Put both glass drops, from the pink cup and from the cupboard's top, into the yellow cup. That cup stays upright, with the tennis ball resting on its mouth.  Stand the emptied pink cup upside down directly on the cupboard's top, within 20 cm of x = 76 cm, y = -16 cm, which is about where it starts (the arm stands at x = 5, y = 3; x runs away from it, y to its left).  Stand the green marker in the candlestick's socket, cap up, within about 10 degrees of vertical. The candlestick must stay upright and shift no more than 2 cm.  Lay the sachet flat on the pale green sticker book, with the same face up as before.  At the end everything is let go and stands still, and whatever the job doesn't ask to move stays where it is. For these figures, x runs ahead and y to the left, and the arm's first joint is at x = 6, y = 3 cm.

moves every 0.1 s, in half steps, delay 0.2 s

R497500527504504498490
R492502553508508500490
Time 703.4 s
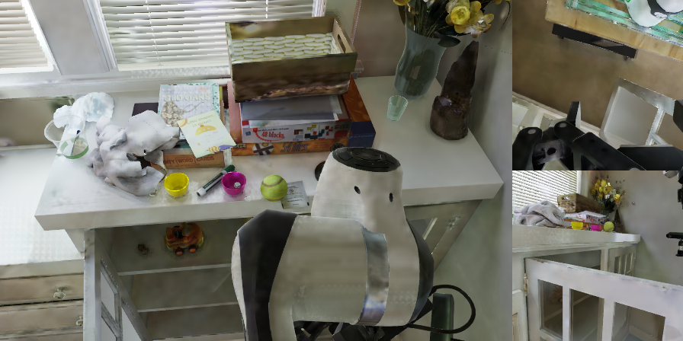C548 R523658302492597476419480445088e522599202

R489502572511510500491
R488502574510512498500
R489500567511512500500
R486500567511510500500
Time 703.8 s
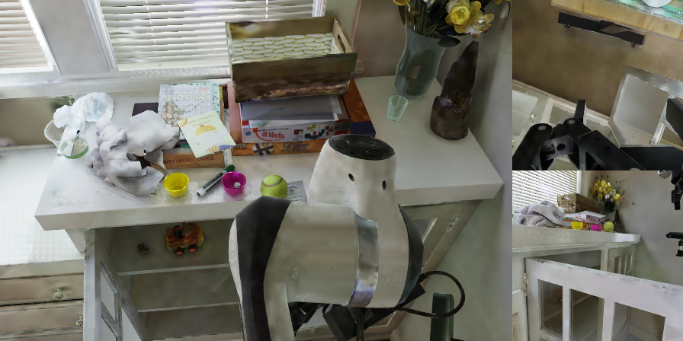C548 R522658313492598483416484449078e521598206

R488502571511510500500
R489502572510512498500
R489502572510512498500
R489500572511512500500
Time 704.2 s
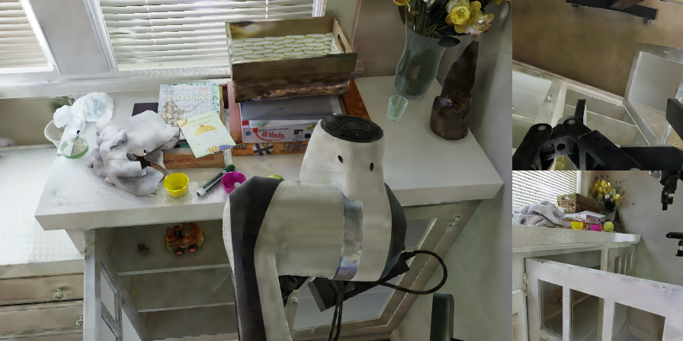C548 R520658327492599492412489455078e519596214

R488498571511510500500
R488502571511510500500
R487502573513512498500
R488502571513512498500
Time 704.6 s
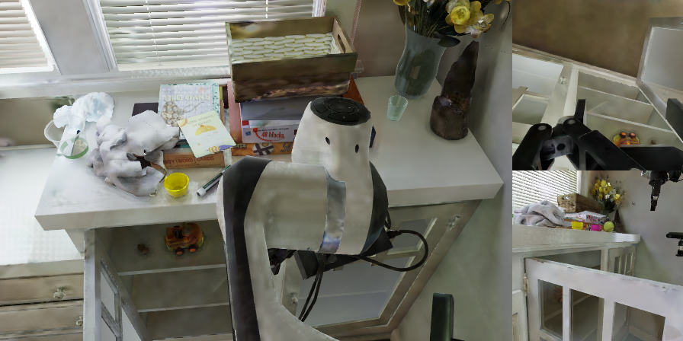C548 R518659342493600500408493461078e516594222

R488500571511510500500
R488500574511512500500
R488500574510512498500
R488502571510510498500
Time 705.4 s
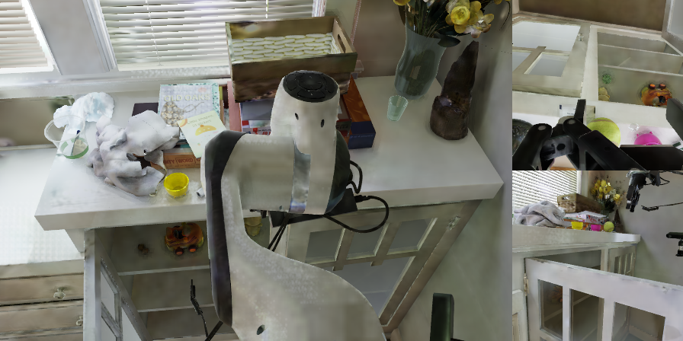C548 R514659371496598518403501477078e511594239

R490500557510508498500
R493498543508506500500
R493498534506506500500
R494502530504506501500
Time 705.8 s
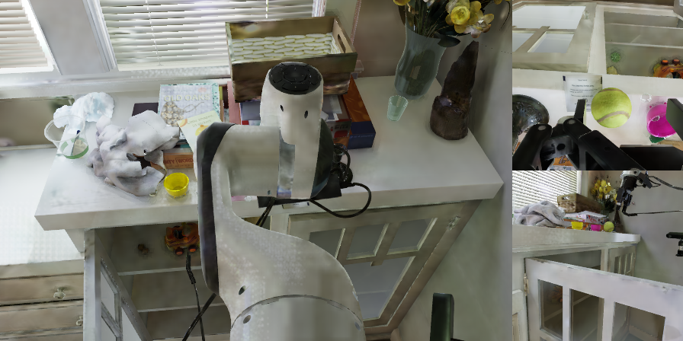C548 R513660384499597526401503484078e508595247

R495502528
R495500523503502500500
R498498517503502500500
R496498516503504500500
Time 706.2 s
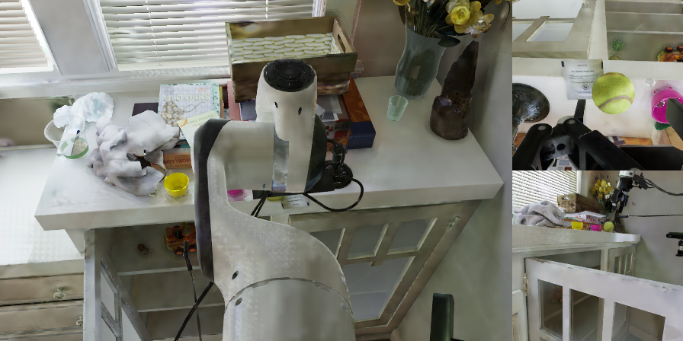C548 R512660390500596528401504487078e507596251

R496502516
R495500517503502500500
R495500514
R496500507
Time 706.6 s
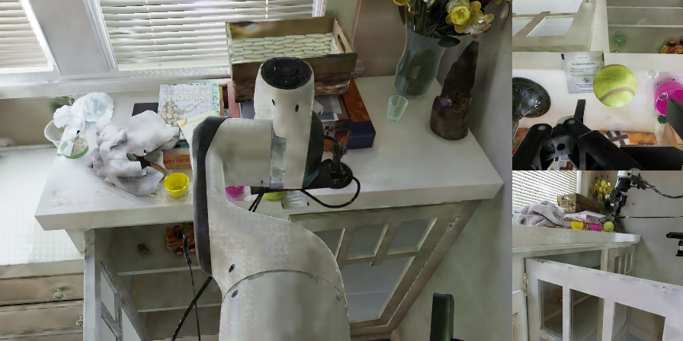C548 R512660393501595530401504489078e507597253

hold
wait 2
R500524508
R503548517
R504568525
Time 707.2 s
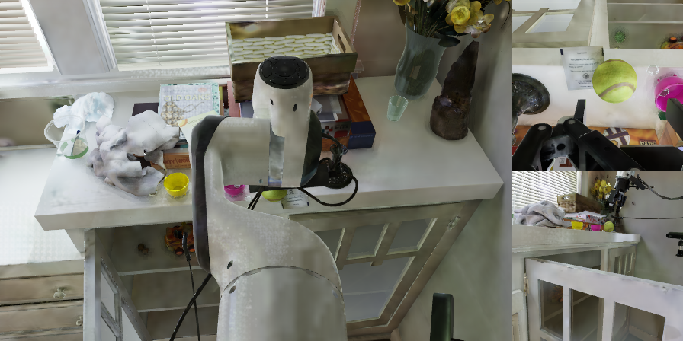C548 R511660394501595531401504490078e506597254

R502562524
R500546517
R502532513
R502528510
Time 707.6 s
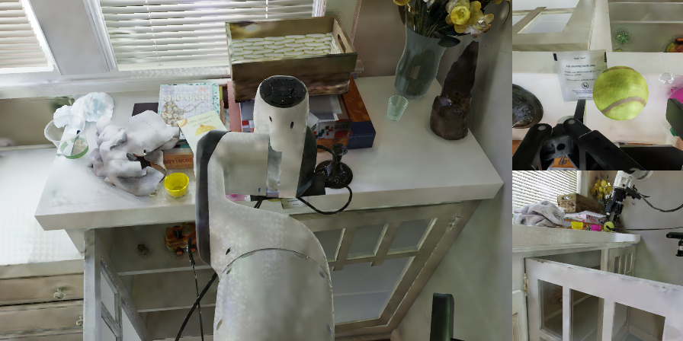C548 R512672398501595530401504490078e505599259

R500526508
R499522507
R500518506
R500514506
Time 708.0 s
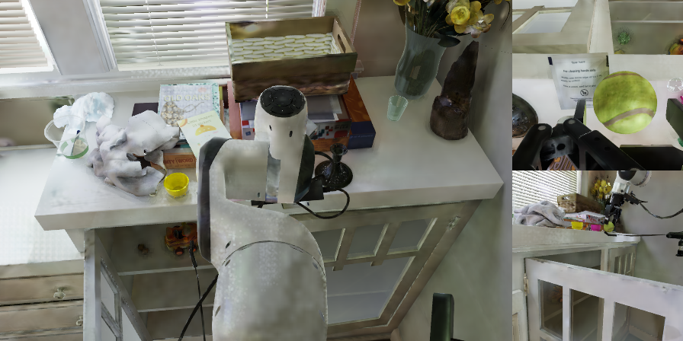C548 R512678400501595530401504490078e504600262

R500514506
R500514506
R499514504
R500510503
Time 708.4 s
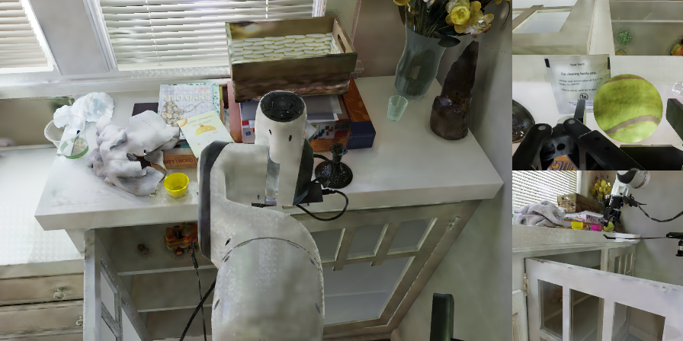C548 R512681401501595531401504490078e504601263

R499506501
hold
hold
hold
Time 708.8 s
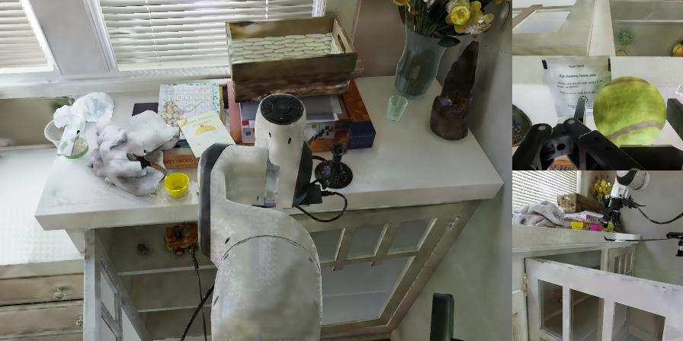C548 R512683402501595531401504490078e504601264

hold
R500500500500500500460
R500498500500500500460
R500498500500500500460
R500498500500500500460
R500498500500500500460
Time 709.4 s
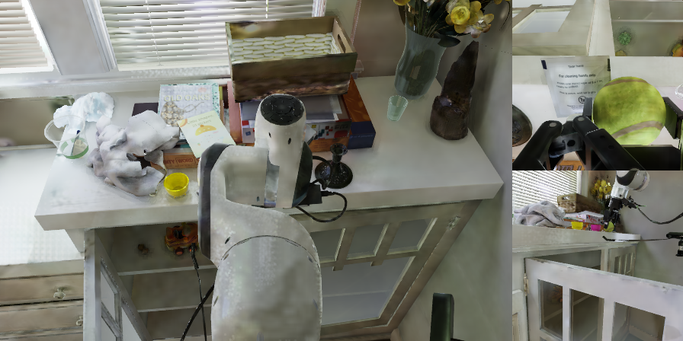C548 R512683402501595531401504490063e504601264

R500498500500500500460
R504474504500504497460
R507452507500506494490
R522458529497508492490
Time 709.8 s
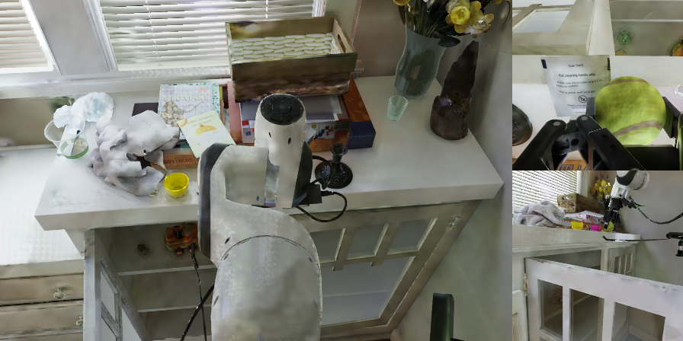C548 R512682402501595531401504490061e504602265

R534484549497510492490
R540506560497508492490
R536506556498506493490
R530496544498506496490
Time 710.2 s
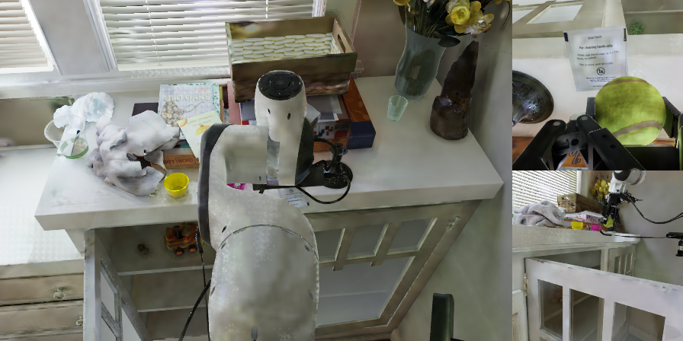C548 R517676409507595530400509496061e503604269

R530498542498506496490
R524506539498506496490
R512504525
R507506513
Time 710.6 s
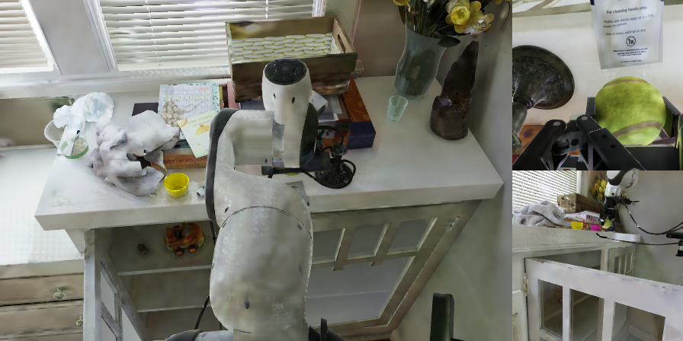C548 R523677418512595528401512500061e502611279

R506514505499502499490
R507518510
R505516513498504496490
R505510510
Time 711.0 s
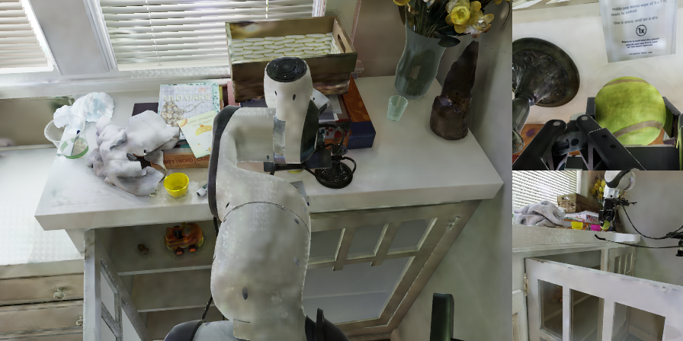C548 R525679420513595528401513501061e502614283

R504510507
R507512507500502497490
R506510508
R503506506
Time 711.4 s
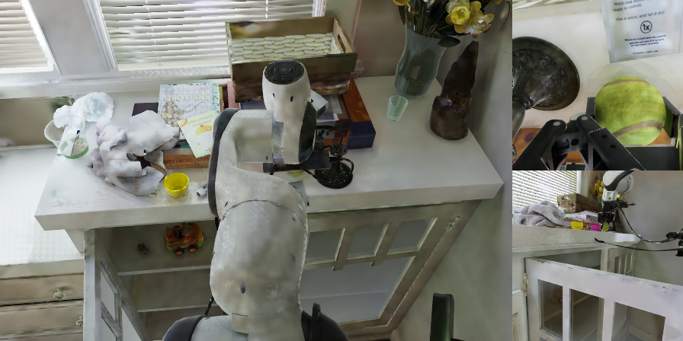C548 R526682422515595527401515502061e502616285

hold
hold
hold
R500498500501502499514
R500498500500500500511
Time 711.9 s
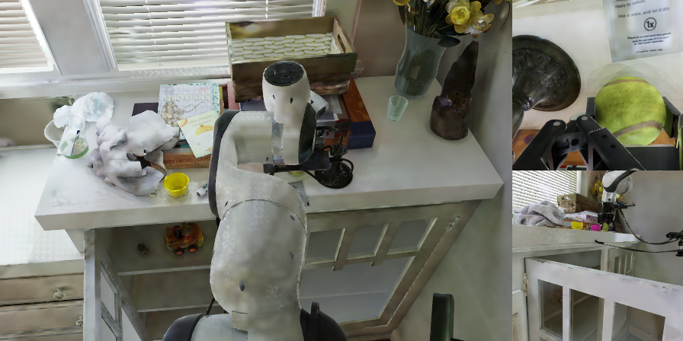C548 R526683422515595527401515503061e502617286

R499498499500500500511
R500500500500500500505
R496482496509498503500
R490464490519498504500
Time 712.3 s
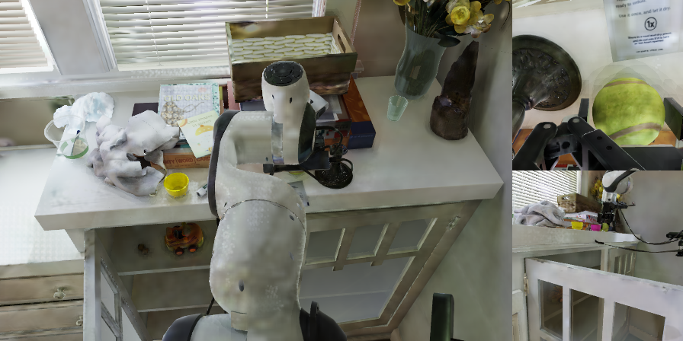C548 R526682422516595527401515503072e502616285

R475454474527496506500
R465458464531496505500
R451478462534496505500
R442492459534496505500
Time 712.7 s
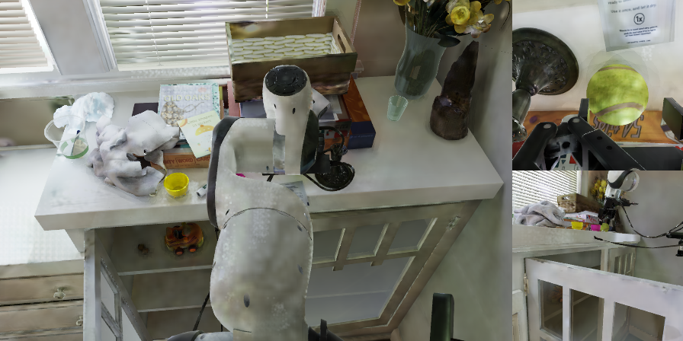C548 R523674421512591540401512503072e502609276

R461500471521496504500
R461496471521498504500
R455490472526498505500
R452496469524496504500
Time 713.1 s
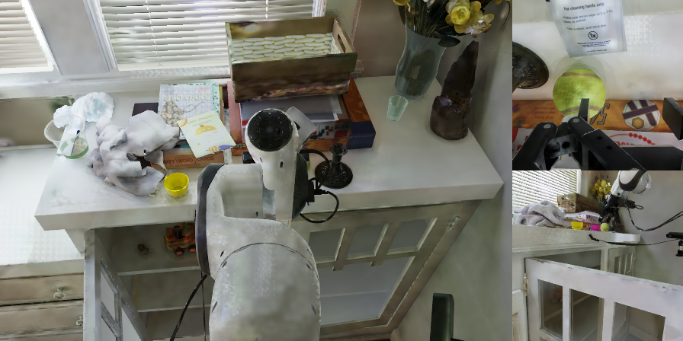C548 R514672414508581558400508502072e504600261

R458500463521496504500
R458488472527498503500
R452494472521498504500
R467502471516498504500
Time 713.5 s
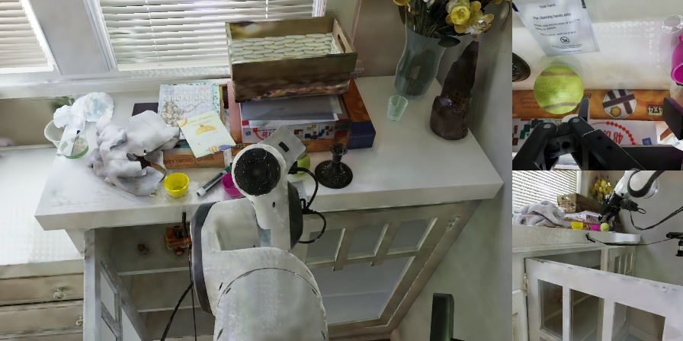C548 R505670409505570571400506501072e505597254

R490492490511500502500
R476492485513498501500
R484500485510500501500
R481494488511500502500
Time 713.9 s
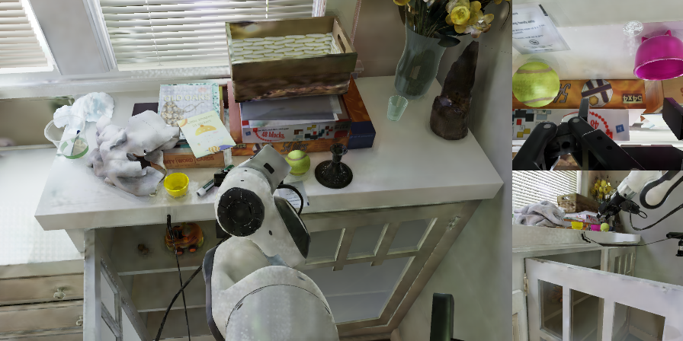C548 R498669405502561579400503500072e507596250

R487496490507500501500
R483498492507498501500
R480496489510498501500
R483496489511498502500
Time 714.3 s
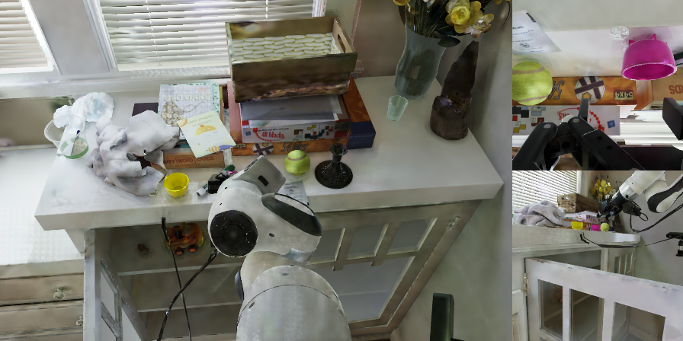C548 R495669402501556583400502500072e508596250

R486494492509500503500
R483498492509498503500
R483500492507500501500
R488496492507500501500
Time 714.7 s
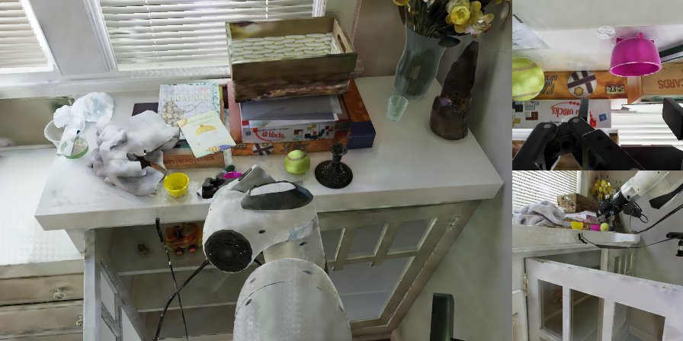C548 R491668400500551586400501499072e508596250

R486494492507498501500
R490500493
R496498499
R499498499
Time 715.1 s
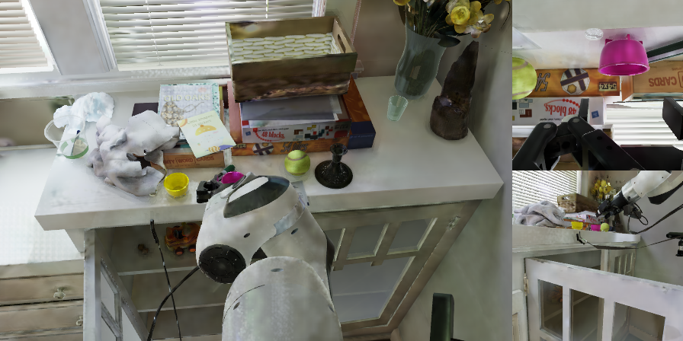C548 R489668399499547588400501498072e507596249

hold
hold
hold
hold
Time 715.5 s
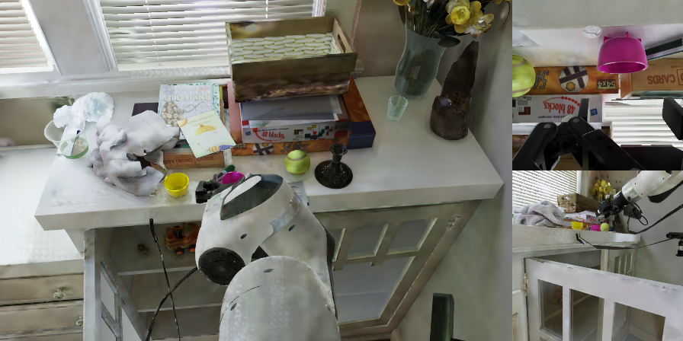C548 R489667399499547588400501498072e507596249

hold
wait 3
R500516511507500501500
R501530523513500501500
R497540535520500499500
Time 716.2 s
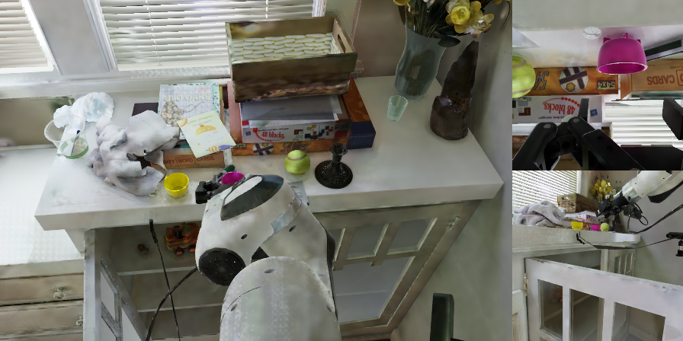C548 R489668399499547588400500498072e507596250

R490538537518498501500
R495534526514500502500
R503518514510500501500
R502512513508500500500
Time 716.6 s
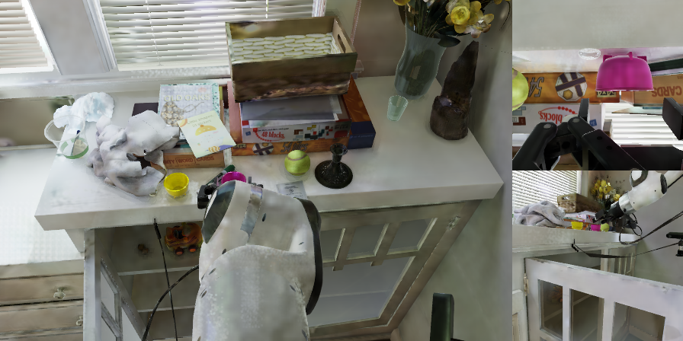C548 R488675404499537593400500499072e503597254

R498516511507498501500
R499516513507498501500
R499514510507498501500
R499512510506498500500
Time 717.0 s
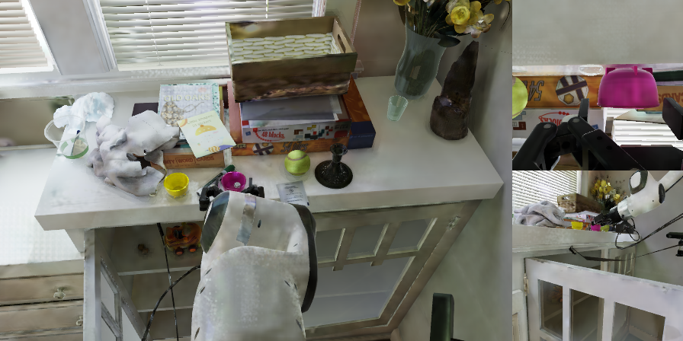C548 R489678407500532595400501499072e503598256

R496512510504498501500
R499512510504498501500
R499506507
hold
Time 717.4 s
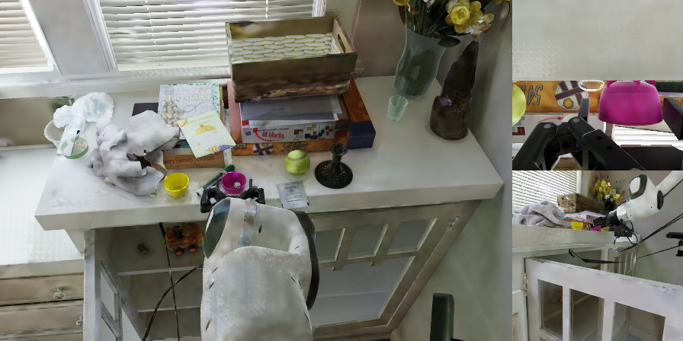C548 R489681408499529596400501499072e505599258

R496498502
hold
hold
hold
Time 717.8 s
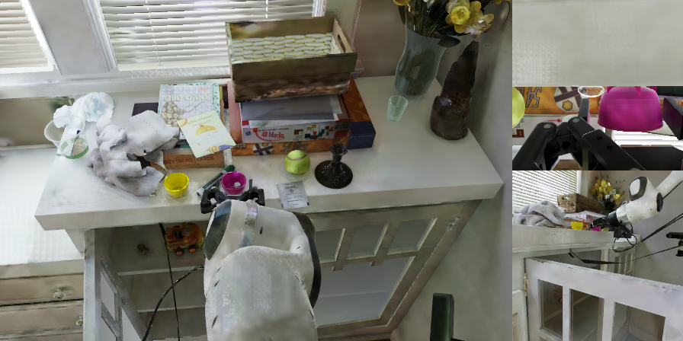C548 R489682408499528596400500499072e506599259

hold
hold
hold
R499500501500500500460
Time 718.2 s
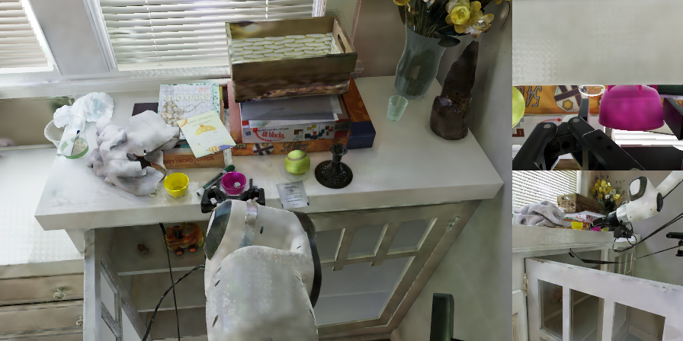C548 R489681409499528596400500498072e506599259

R500500500500500500460
R500500500500500500460
R500500500500500500460
R500500500500500500460
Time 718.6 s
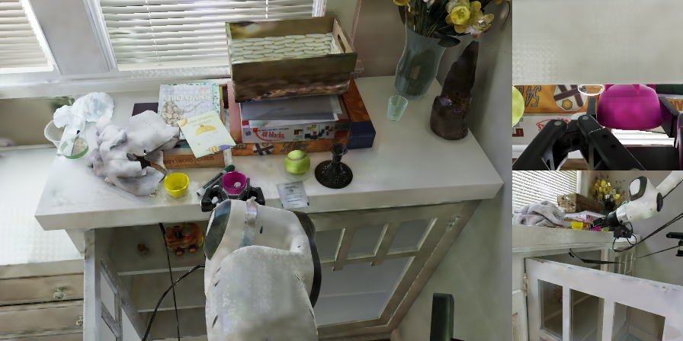C548 R488681409498528596400500498059e506599259

R500500500500500500460
R500486500497500492460
R500474500491502483490
R494458497485504475490
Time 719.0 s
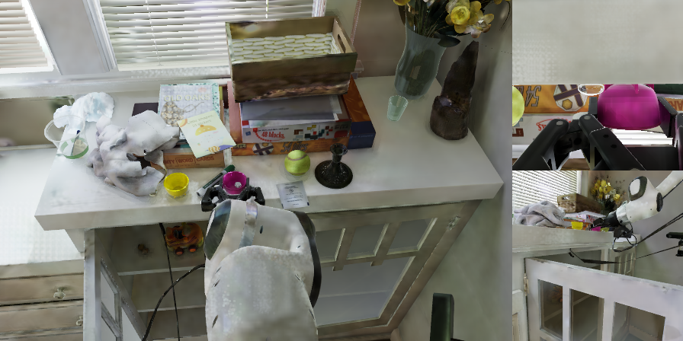C548 R488681409499528596400502498057e506599259

R489452495484504468490
R480464495486504471490
R483482495488502481490
R476482494487502479490
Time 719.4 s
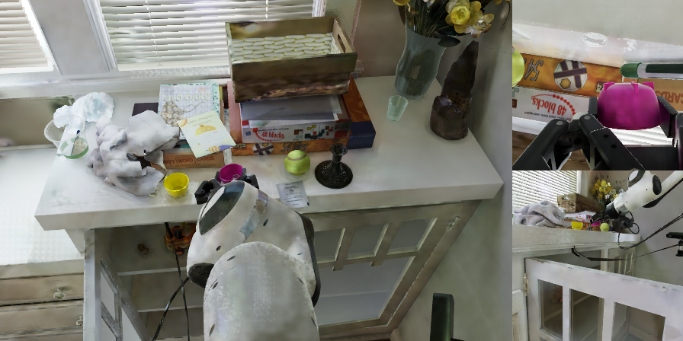C548 R487673408506536593402520498057e506598257

R473478491486502474490
R474480492489504479490
R467486488488504478490
R467492491484502471490
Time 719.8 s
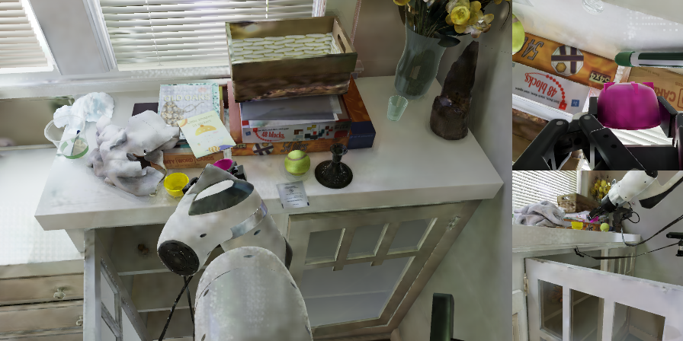C548 R481669408513542590406535497057e504598255

R453488489482504467490
R469494490491504480490
R479500494491504486490
R484504499491500483490
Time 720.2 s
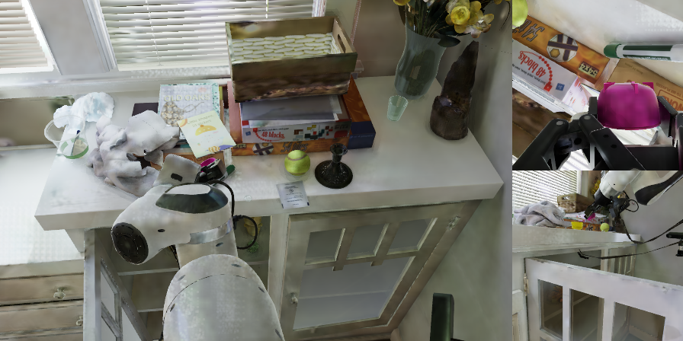C548 R473667406523547585415553494057e502597253

R470504497490502482490
R472502495493502487490
R489500498493502490490
R490500499495500490490
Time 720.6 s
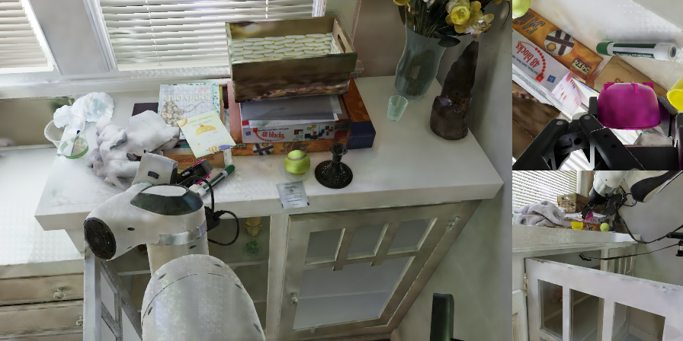C548 R468668405529548582422562492057e500598254

R486504498495500490490
R483504498494502492490
R487500499494502492490
R487500499496502493490
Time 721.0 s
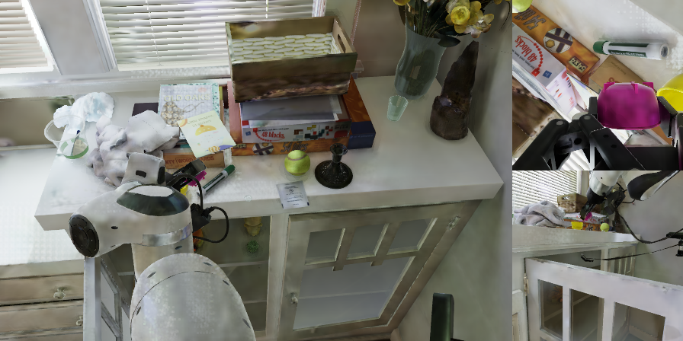C548 R466669404533549581426567489057e499598256

R494502497
hold
hold
hold
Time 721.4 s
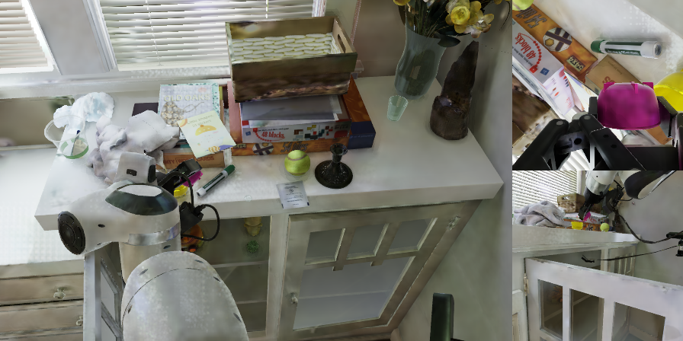C548 R464669404536550579429569489057e498599257

hold
R497498503494490489490
R496500504488482475490
R496498507486480471490
R496500507486482471490
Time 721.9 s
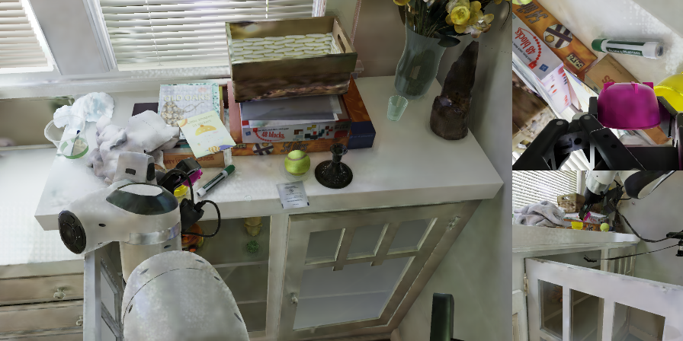C548 R464669404535550579434573483057e498599257

R495500506486482471490
R493500504488482469490
R493500504488484472490
R493500504489484473490
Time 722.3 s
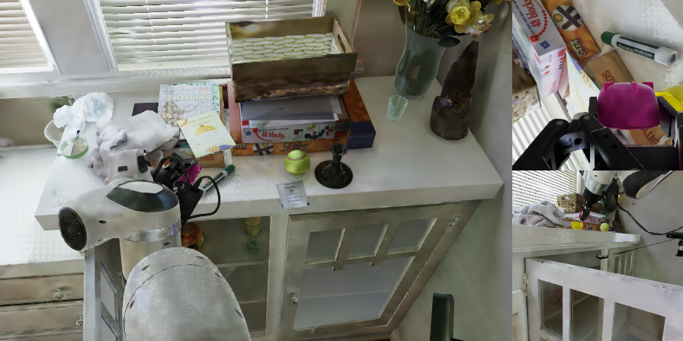C548 R463669405534550579455583467057e498599258

R493500504489484473490
R493500504491486475490
R493500504492488476490
R493500504494488478490
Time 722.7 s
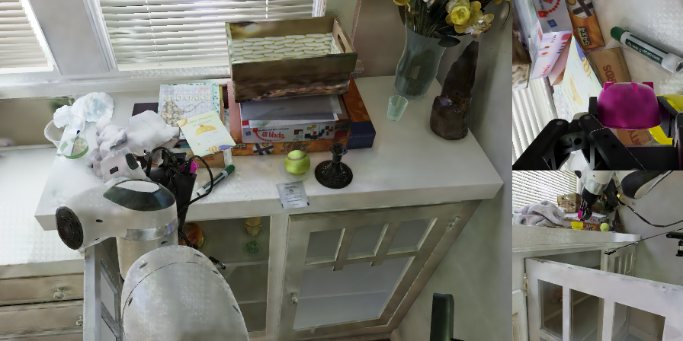C548 R462669406535550579477587456057e497600259

R494500503494486478490
R494498503492486476490
R493500502492486476490
R492500503492486476490
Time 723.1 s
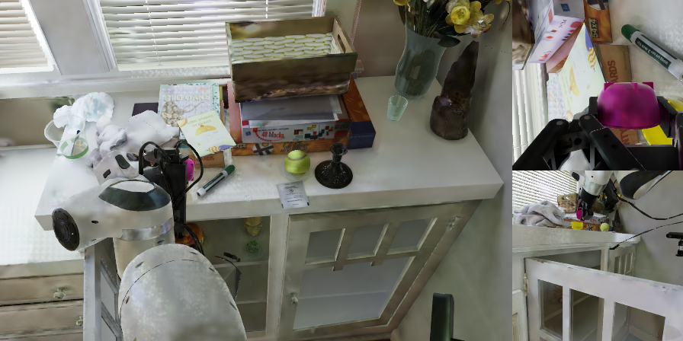C548 R461669407535549580496586449057e497600260

R493500502494486475490
R493498502494488475490
R492498500492488473490
R492498500491486472490
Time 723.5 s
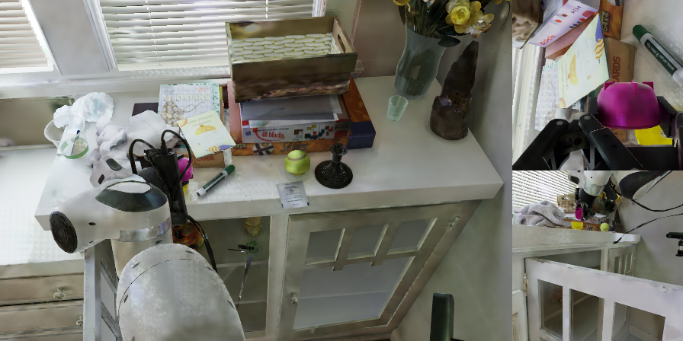C548 R459669407535547581517582445057e497600261

R493498502491484469490
R494498500491482469490
R519496504493486469490
R548490507498488470490
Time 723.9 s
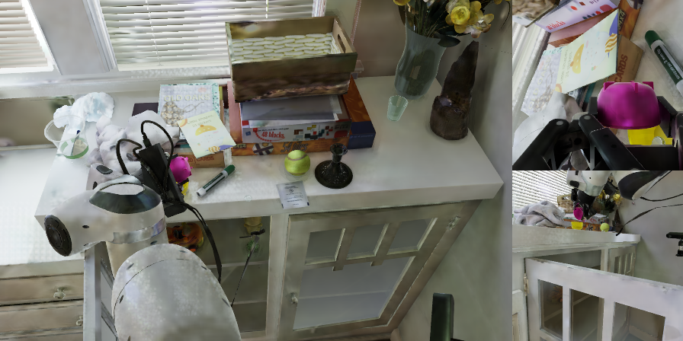C548 R458669407536545582540571443057e496600261

R571500512500488467490
R570510511499486466490
R541512506499492480490
R540510507499492480490
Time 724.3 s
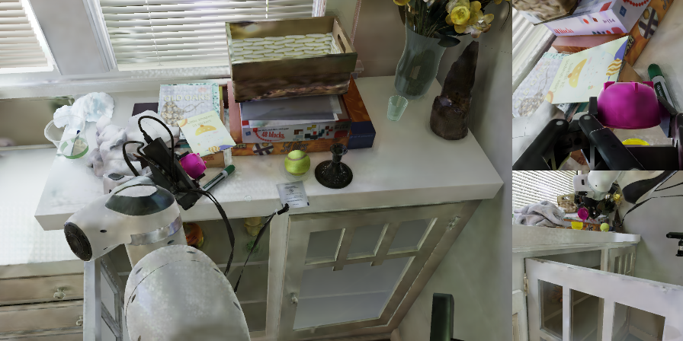C548 R468668409538539584561558446057e498600260

R553510508501490470490
R550514506501492479490
R544514506499490480490
R548506510499488472490
